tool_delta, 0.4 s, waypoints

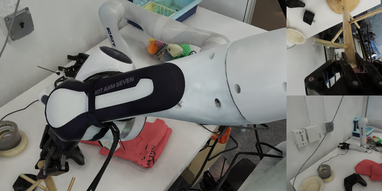R -234 646 421, -54 81 -21, 37 1 -93, 24. Camera 974, 0 69 72, 100 0 0

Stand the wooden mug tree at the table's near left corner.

R500500500500500500540
